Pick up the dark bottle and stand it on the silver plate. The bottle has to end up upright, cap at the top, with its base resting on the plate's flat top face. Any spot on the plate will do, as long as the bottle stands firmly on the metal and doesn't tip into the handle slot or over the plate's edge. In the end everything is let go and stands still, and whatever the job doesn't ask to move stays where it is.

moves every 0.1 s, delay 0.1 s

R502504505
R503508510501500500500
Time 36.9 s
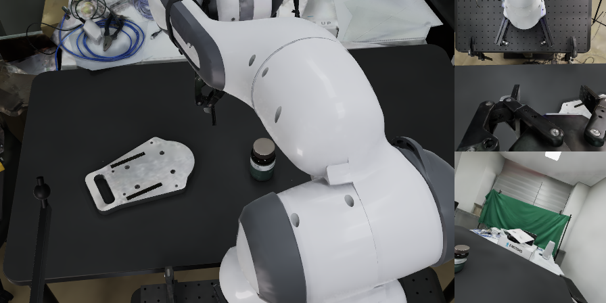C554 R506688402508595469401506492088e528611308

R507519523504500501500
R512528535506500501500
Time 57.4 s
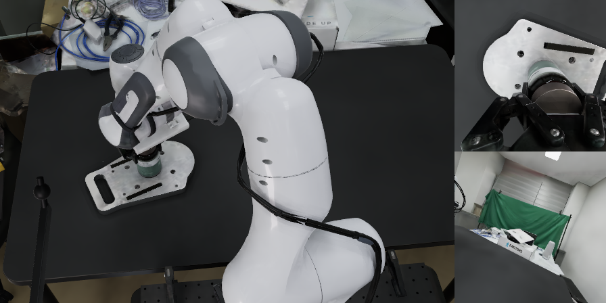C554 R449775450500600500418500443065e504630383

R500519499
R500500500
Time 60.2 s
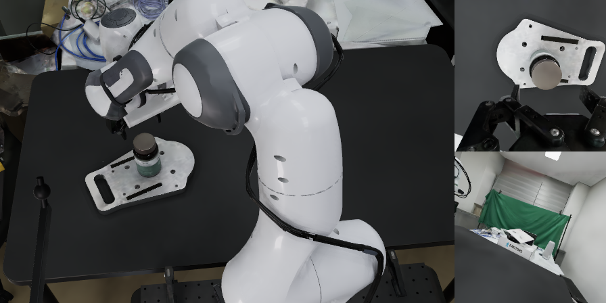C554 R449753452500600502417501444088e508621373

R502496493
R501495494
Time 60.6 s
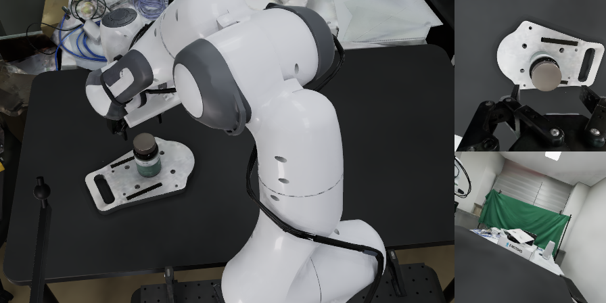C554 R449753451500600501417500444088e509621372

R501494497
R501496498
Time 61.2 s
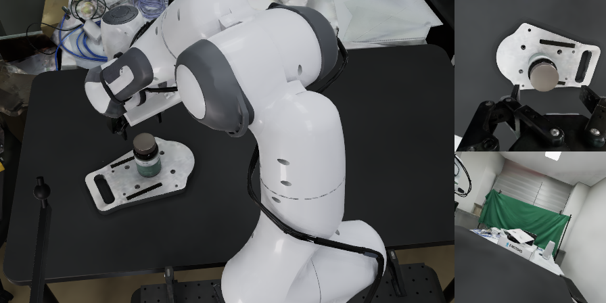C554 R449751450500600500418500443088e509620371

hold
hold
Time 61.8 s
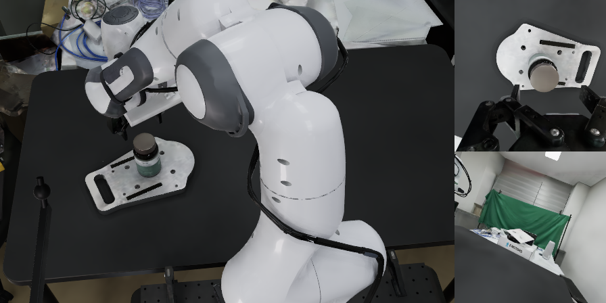C554 R449751450500600500418500443088e509620371

hold
hold
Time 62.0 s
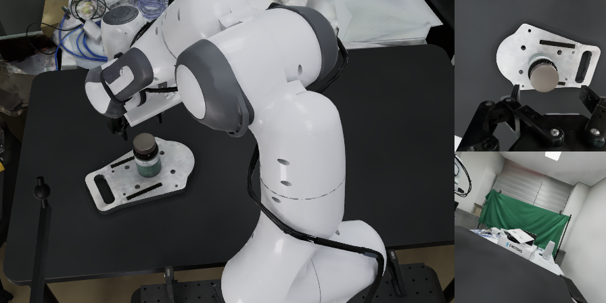C554 R449751450500600500418500443088e509620371

hold
hold
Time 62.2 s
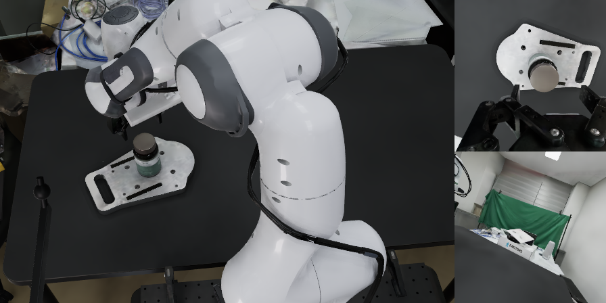C554 R449751450500600500418500443088e509620371

hold
hold
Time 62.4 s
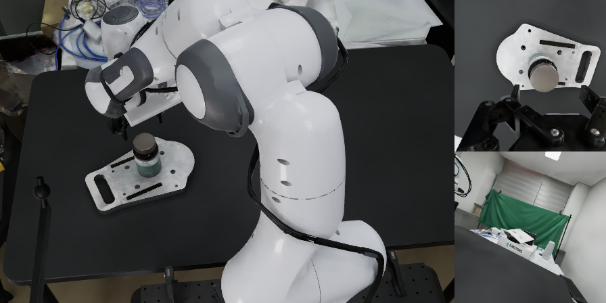C554 R449751450500600500418500443088e509620371

done
